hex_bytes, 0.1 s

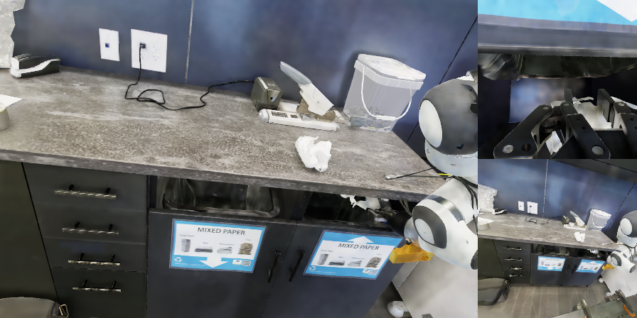R 561 587 732, -20 45 87, -98 -2 -21, 36. Camera 451, 10 53 84, 98 -18 0

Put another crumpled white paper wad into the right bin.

7FE8058107FC7F9814FF1
